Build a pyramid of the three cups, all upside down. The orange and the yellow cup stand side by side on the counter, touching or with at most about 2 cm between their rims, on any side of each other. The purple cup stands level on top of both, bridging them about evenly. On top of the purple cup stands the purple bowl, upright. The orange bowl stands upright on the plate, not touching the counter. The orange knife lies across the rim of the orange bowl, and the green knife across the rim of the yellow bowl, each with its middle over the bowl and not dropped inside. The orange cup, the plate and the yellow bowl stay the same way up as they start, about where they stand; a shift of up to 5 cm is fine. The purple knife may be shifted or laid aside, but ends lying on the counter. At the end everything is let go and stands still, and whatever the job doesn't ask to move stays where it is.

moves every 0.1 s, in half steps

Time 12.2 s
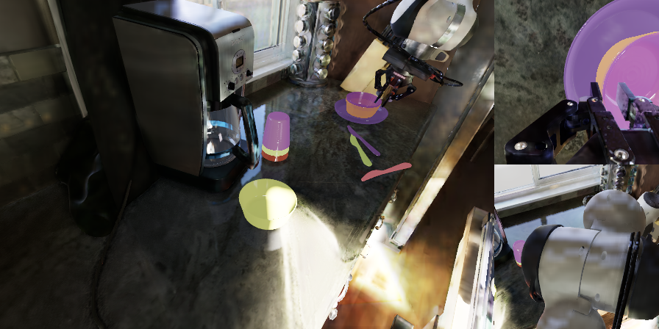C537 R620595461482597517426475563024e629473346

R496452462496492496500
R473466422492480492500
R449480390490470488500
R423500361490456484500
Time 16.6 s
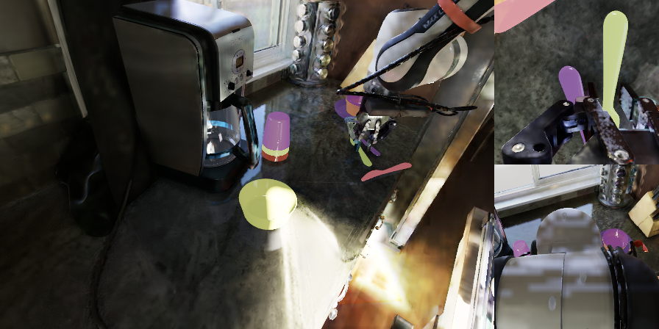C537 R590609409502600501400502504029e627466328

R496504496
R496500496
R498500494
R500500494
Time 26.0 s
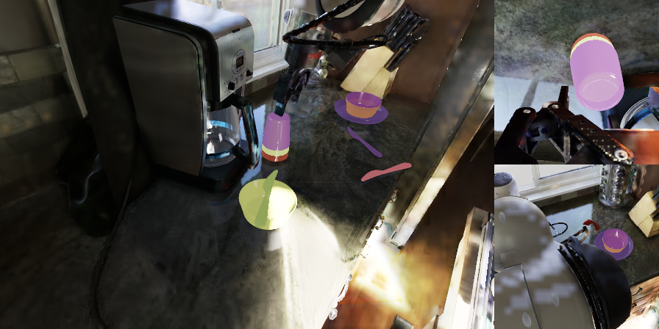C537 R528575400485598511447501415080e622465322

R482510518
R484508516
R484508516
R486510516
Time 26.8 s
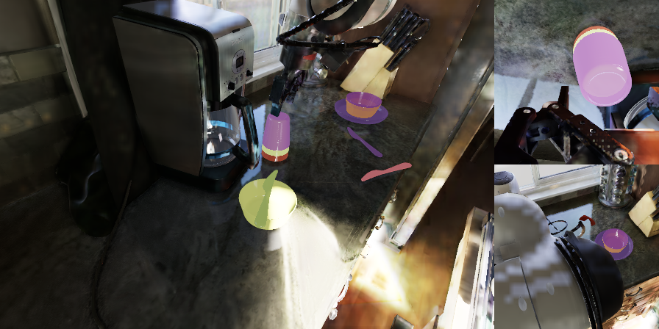C537 R526577403485598510448501414080e619466324

R500498496
R502496494
R504496494
R506496496
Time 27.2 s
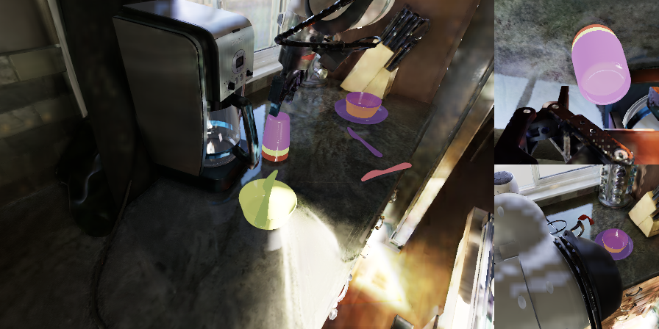C537 R525577403485598510449501414080e618467324

R506496496
R506496496
R504496496
R504496496
R504496496
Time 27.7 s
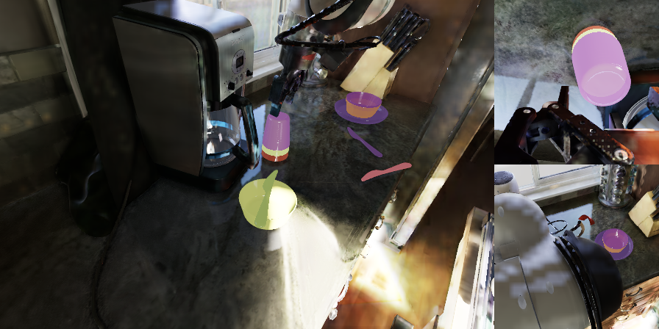C537 R526577403486598510448501414080e618466324

R502496498
hold
hold
hold
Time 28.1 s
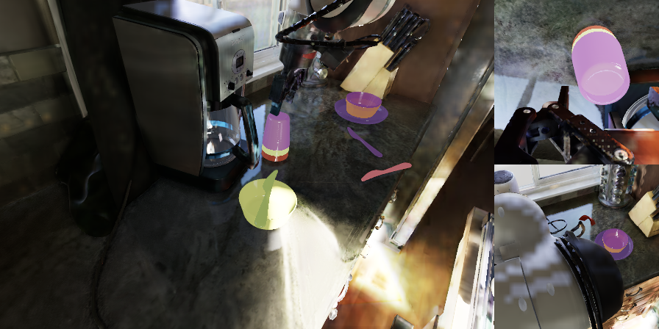C537 R526576402485598510448501414080e619466324

R502502498
R502502498
R502518498
R500532500
R496550502
R488562508
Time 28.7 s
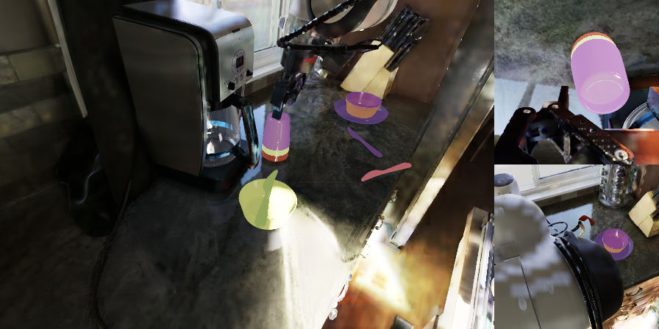C537 R527579401486599509448500414080e618467324

R484560512
R482554514
R482538514
R484524512
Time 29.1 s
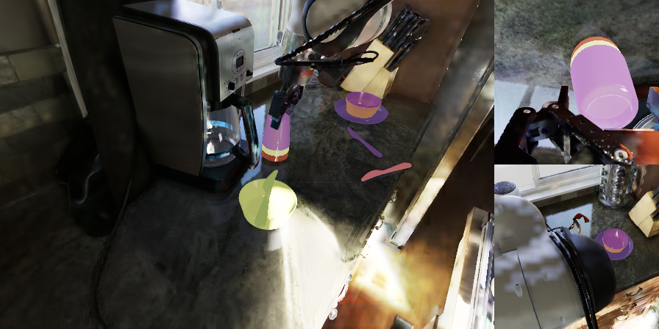C537 R527586402487599508448500415080e616468327

R484514512
R484508512
R484508512
R484508512
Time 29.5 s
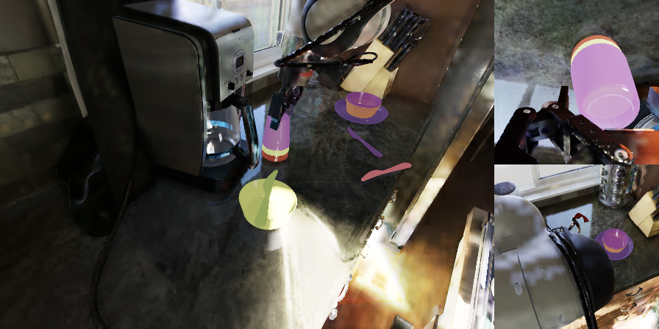C537 R526586402486599509448500415080e615468327

R488508510
R490508506
R492504506
R494502504
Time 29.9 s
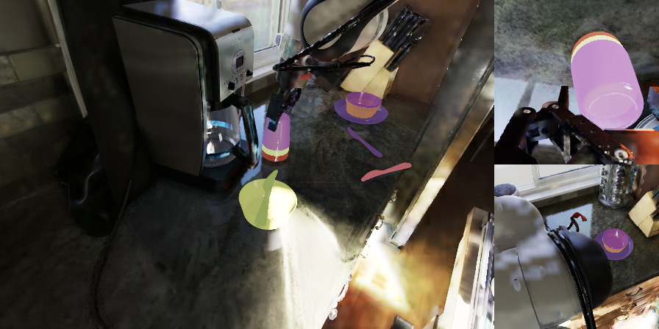C537 R525587403485598510448501415080e614469328

R496498502
hold
hold
hold
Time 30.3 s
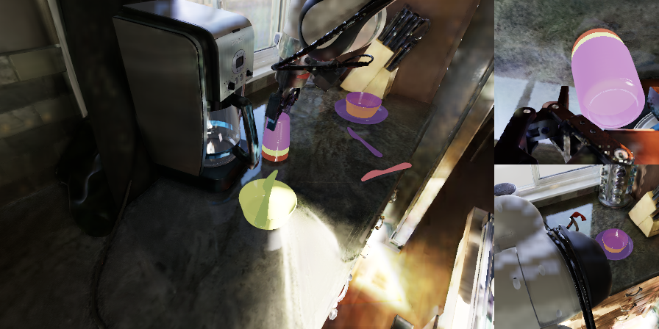C537 R524587403485598510448501414080e614469328

hold
hold
R502500498500500500460
R502500498500500500460
R502500498500500500460
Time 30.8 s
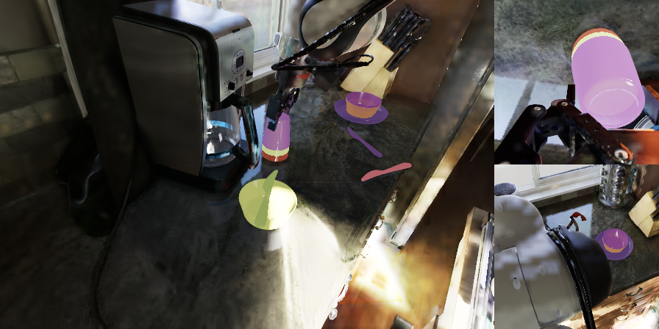C537 R524587403485598510448501414065e614469328

R502500498500500500460
R502500498500500500460
R502500498500500500460
R502500498500500500460
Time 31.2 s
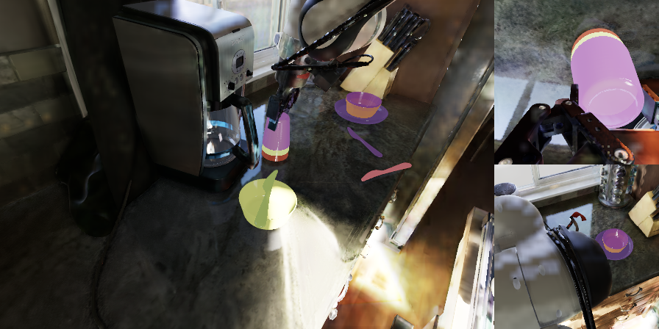C537 R524587403485598510448501414062e614469328

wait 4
R502486498
R502472498
R502442498
R504414498
R504390496
R506380494498498500490
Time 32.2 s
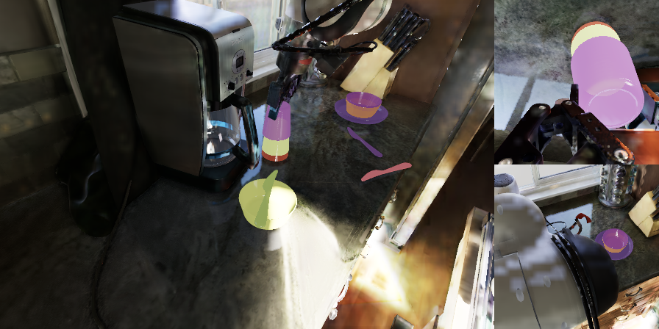C537 R524577403484598510449500414062e618467325

R516380478500496498490
R526384462500492498490
R541416434500490498490
R553446410500488498490
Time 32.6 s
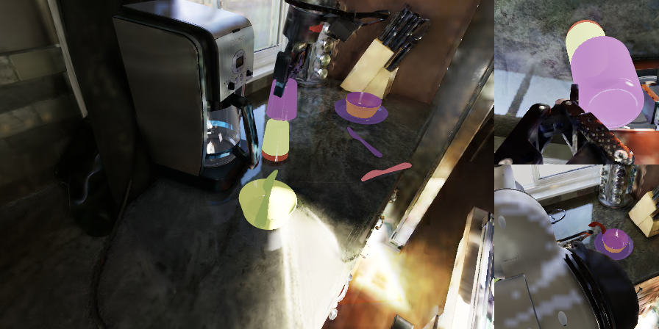C537 R526562398484598509452500412062e625464319

R561504399500488498490
R567548397500486498490
R557598419500486498490
R543632442502486500490
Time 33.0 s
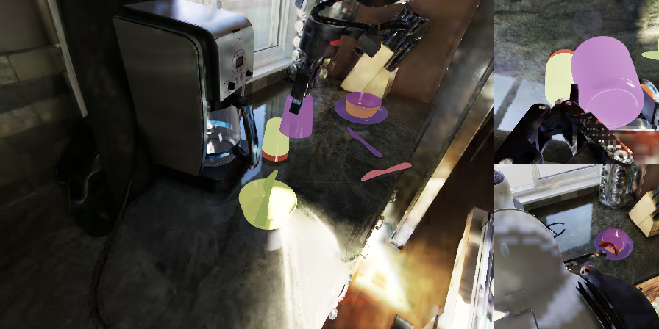C537 R533569384485599507458500409062e632462313

R528640466502488502490
R516638484502488502490
R504610496502492502490
R496588504
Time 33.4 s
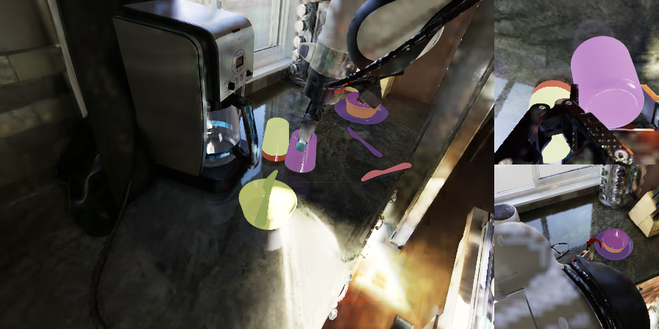C537 R537589380484599506463500407062e628463316

R492558508
R490538508
R490518506
R492506506
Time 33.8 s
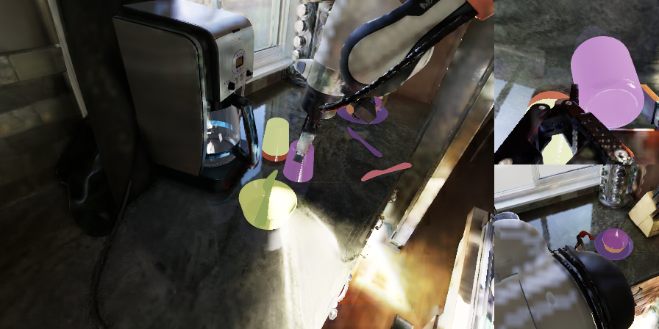C537 R537595381484599506464500407062e624464318

R492500504
R492498504
R492498504
R494498504
R494500504
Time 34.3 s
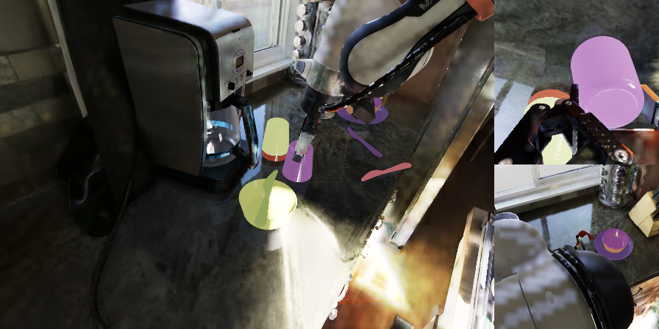C537 R536595381484598506464500407062e623464319

R496500504
R498502504
hold
hold
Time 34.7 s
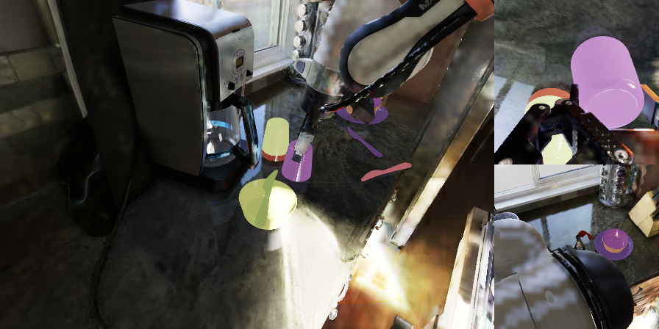C537 R536595381483598507464500407062e623464319

hold
hold
hold
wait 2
R498498502500500500518
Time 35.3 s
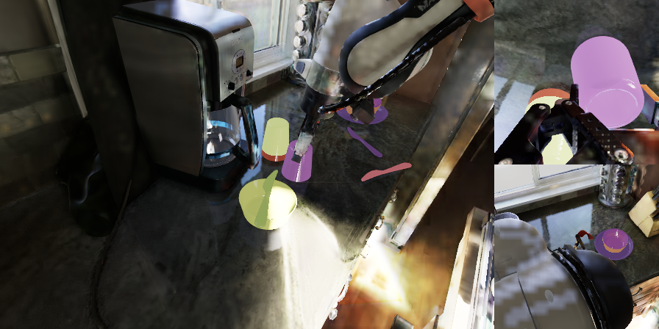C537 R536595381483598507464500407062e623464319

R500498500500500500518
R500500500500500498518
R500500500500500498513
hold
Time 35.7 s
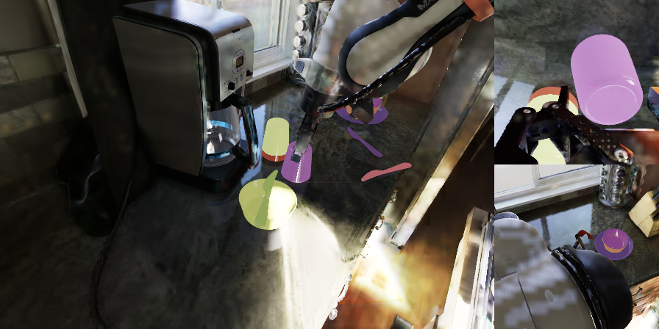C537 R536595381483598507464500407080e623464319

hold
hold
hold
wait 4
R504484498
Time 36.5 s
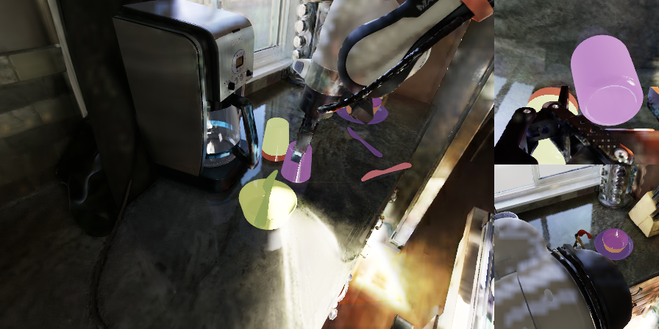C537 R536595381484598507465501406080e623464319

R506470498
R510442498
R514418498
R502412524
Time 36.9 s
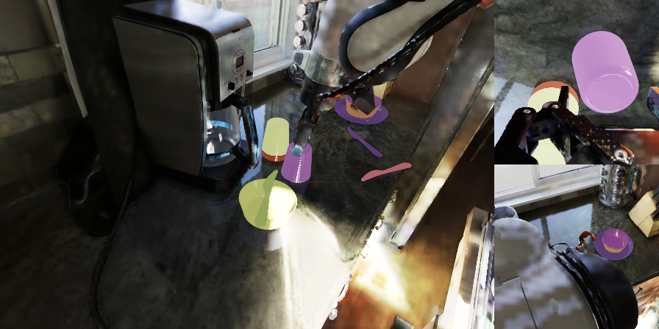C537 R536589382485599506465500406080e625464318

R490418548
R471438580
R455458604
R453482602
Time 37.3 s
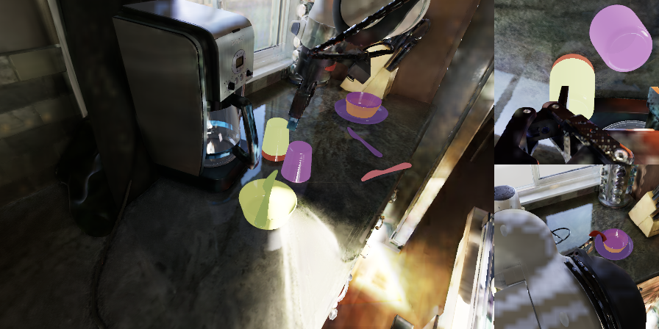C537 R532578392483598508463501407080e626464318

R453504594
R463522566
R472530540
R482522520
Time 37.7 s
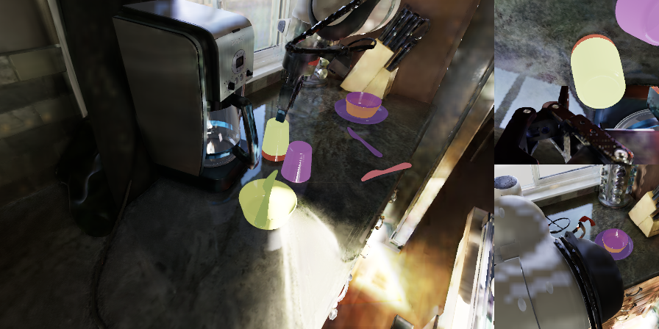C537 R527580401485599508463502407080e619466324

R490512510
R492502506
R496498504
R496496502
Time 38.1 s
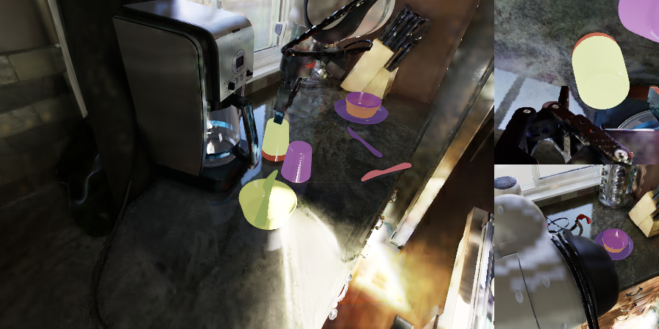C537 R527581402486599508463502407080e617467325

R498498502
hold
hold
hold
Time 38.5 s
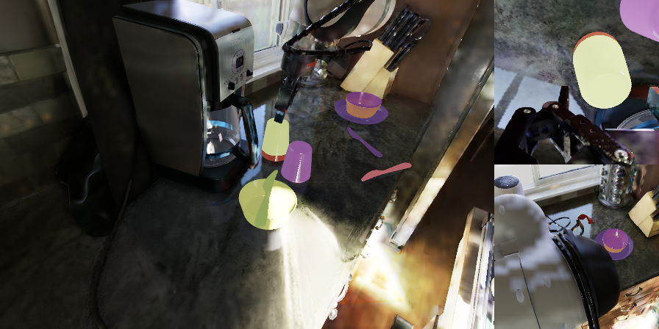C537 R527581403485599507464501407080e617467326

R496500498
R496500498
hold
hold
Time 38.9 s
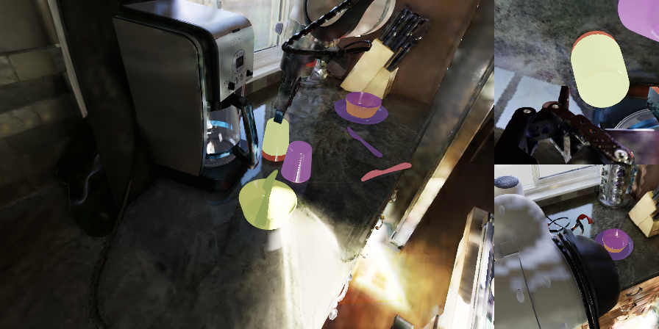C537 R526581402484599506464500407080e617467326

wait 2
R498514502
R496530502
R492548504
R490564504
R492560504
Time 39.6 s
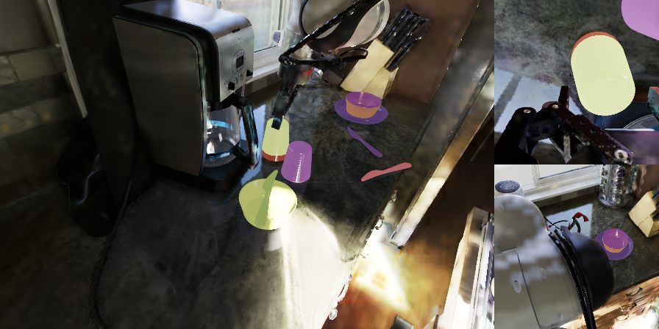C537 R525587403484599506464500407080e614469328

R494550502
R496528502
R498512502
hold
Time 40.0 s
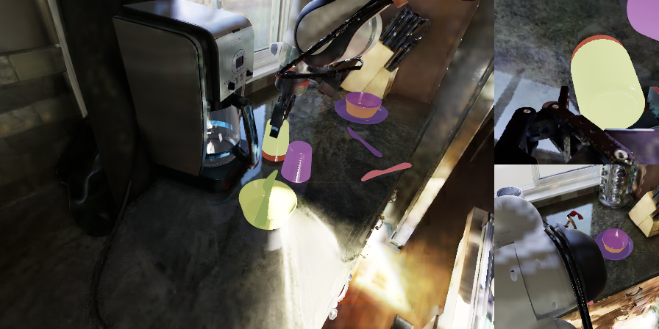C537 R525592403485599506464500407080e612470330

hold
hold
R498498500502500502460
R500498498500500502460
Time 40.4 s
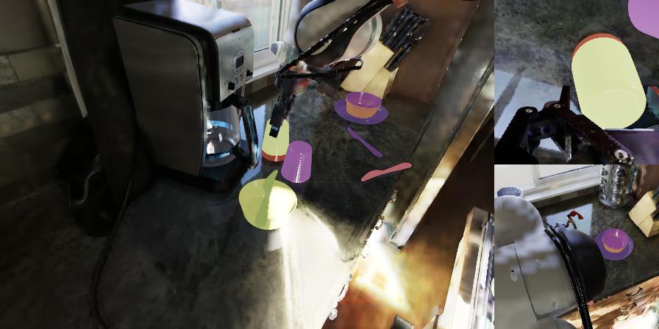C537 R525592403484599507464500407073e612470330

R500500498500500502460
R502500498500500500460
R504500498500500500460
R504500498500500500460
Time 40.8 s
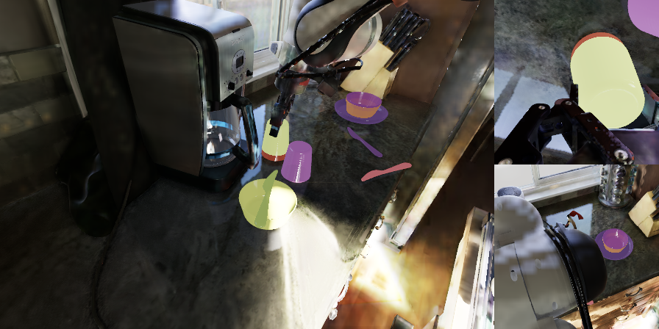C537 R524592403484598507464500407062e612470330

R504500498500500500460
R504500498
R504500498
R504500498
R504500498
R504486498
R504472496
R502442496
R504414496
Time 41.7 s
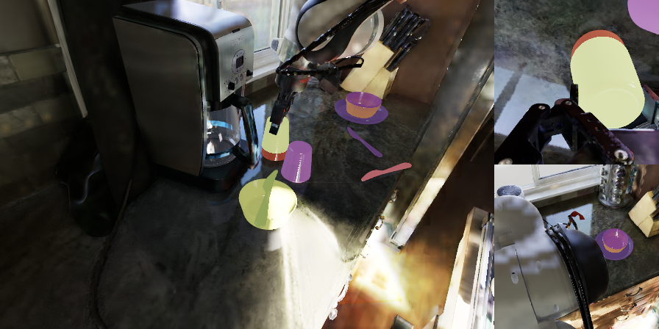C537 R524589404483598507464500407062e613469328

R506390494
R508378496
R536372502
R564374505
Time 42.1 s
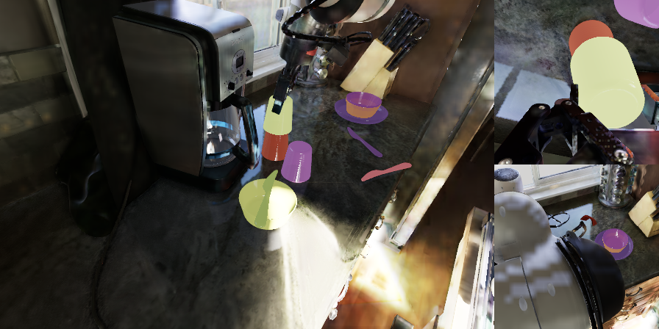C537 R525573403481598506464499407062e620466323

R588398509500500494490
R602422509
R598480505
R590528499
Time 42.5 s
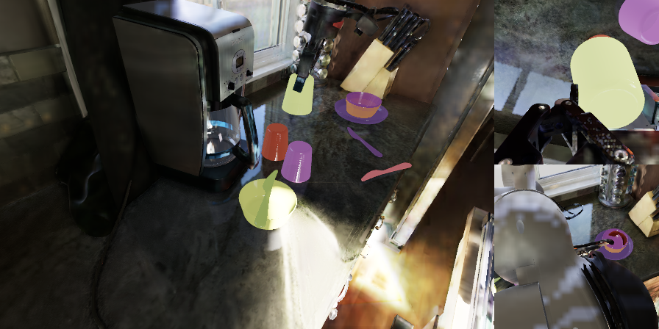C537 R538562405481598506464499407062e629463318

R568588495500500494490
R548628500
R528642502
R514644504
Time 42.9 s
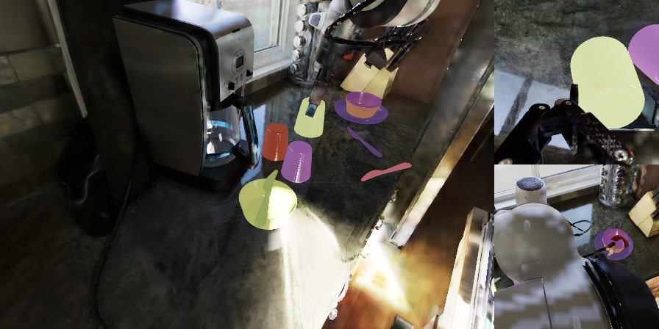C537 R546580403483598506464500407062e628463319

R502616508
R496592512
R490558514
R488536512
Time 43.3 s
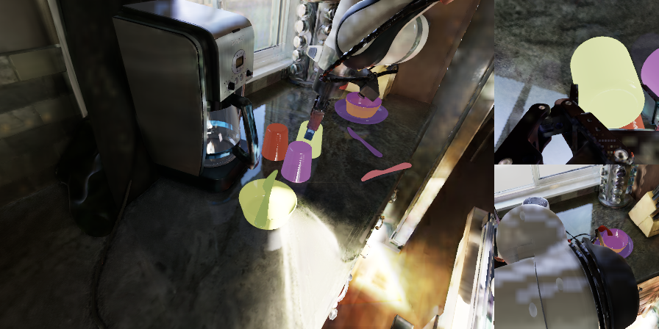C537 R547594403484598506464500407062e622466325

R488518510
R488506510
R488500508
R488500508
R488500508
R488500508
R490500506
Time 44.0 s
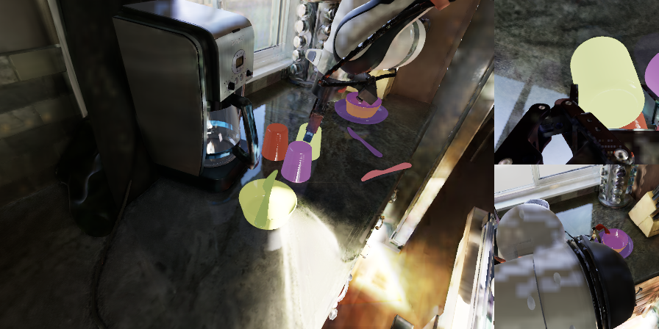C537 R547596404484598507464500407062e621466326

R490500506
R492500506
R494502504
R498502504
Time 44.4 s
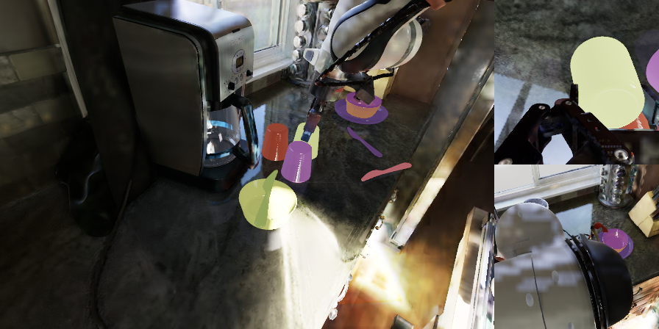C537 R545596404483598507464500407062e620466326

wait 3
R502498498
R502498496
R502498496
R502498496
R502498498
R502498498
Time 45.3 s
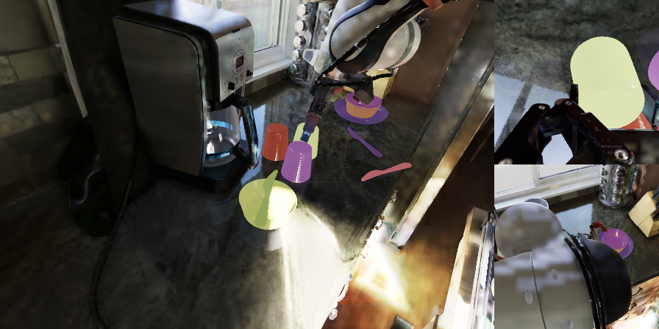C537 R545596405484598507464500407062e620467327

R502498498500500500518
R502498498500500500518
R502498498500500500518
R502498498500500500512
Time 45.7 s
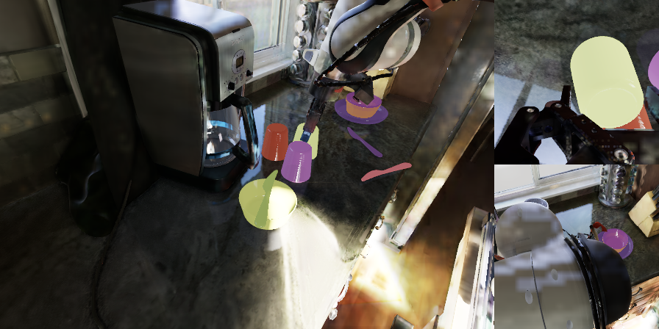C537 R545596405484598507464500407078e620467326

R502498498
R502498498
R502498498
R502498498
R502498498
R502498498
hold
R502500496
R506484496
R508470494
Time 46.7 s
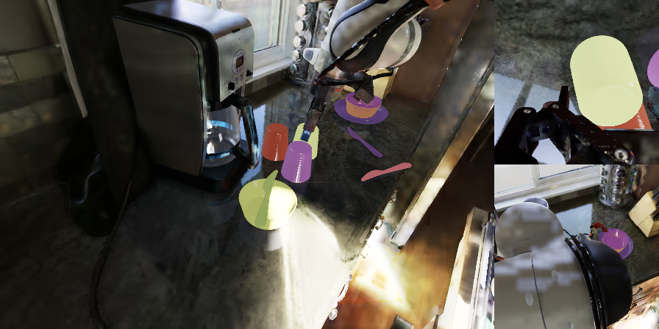C537 R545595405483598507464500407080e621466326

R512446492
R514428490
R504432462502508498500
R491440434502516498500
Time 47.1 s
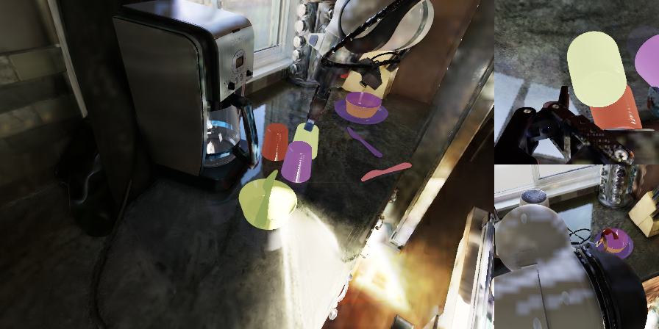C537 R546586402483598506463499407080e626464321

R475464398502524498500
R461482372502530498500
R465500382502526498500
R471512406502522498500
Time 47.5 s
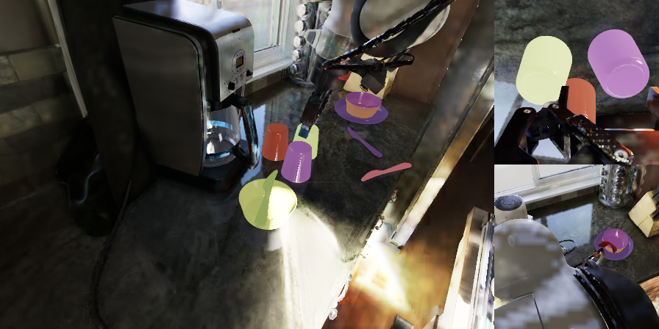C537 R540582385485599507453499412080e631462314

R484520450504514500500
R490524482504510500500
R494520500506506502500
R494514508506506502500
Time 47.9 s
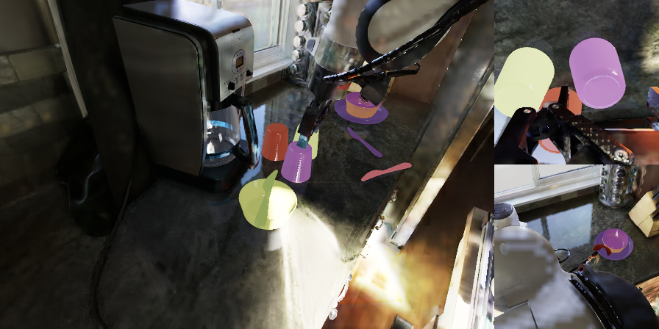C537 R539584379485599507450499413080e631462313

R492510508506504500500
R492508508506504500500
R490508508504504500500
R490508508
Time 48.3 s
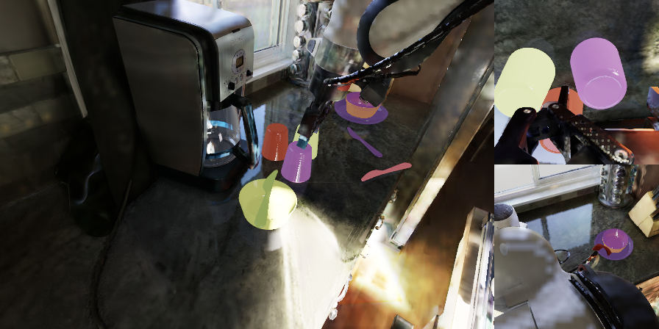C537 R539585379485599508449499414080e631462313

R490508508
R494508506
R496506506
R498504506
